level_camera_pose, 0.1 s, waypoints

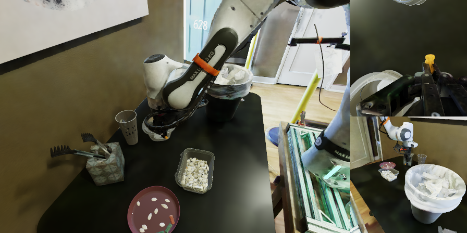R -67 523 543, 2 100 3, -68 3 -73, 7. Camera 655, -2 61 79, 100 3 0
R483631386502600503432503427007

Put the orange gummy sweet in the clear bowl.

R479632396501600500431500428000
